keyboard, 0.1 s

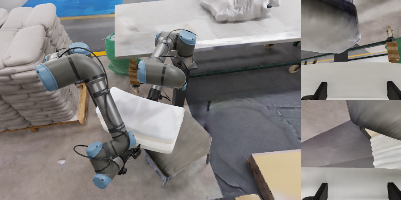R -49 951 646, -33 53 -78, 92 -1 -39, 88. L -132 948 447, 34 48 81, -92 0 38, 88. Camera 843, -2 78 63, 100 3 0

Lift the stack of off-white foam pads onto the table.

R> a3 r1 w5 q2 L> d2 r1 w3 q2 x1
